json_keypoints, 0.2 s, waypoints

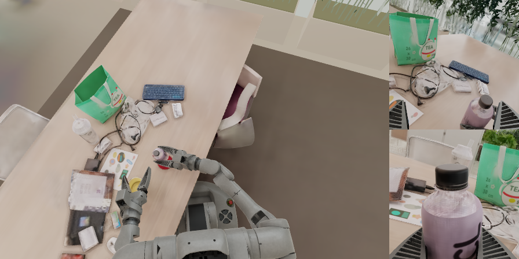R 490 174 131, 43 84 -34, 90 -35 27, 70. L 353 258 272, 93 -1 -37, 11 -95 30, 119. Camera -6 8 1378, 45 -3 -89, -10 -99 -2
{"right": {"points": [438.4, 73.6, 172.0, 450.1, 189.8, 119.3, 530.6, 158.0, 143.6]}, "left": {"points": [241.5, 260.0, 316.3, 360.4, 192.7, 292.6, 345.4, 324.1, 250.5]}}

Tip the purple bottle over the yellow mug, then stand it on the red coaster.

{"right": {"points": [446.1, 65.1, 158.7, 472.1, 176.6, 115.0, 517.1, 157.3, 120.5]}, "left": {"points": [241.5, 260.0, 316.3, 360.4, 192.8, 292.6, 345.4, 324.0, 250.6]}}
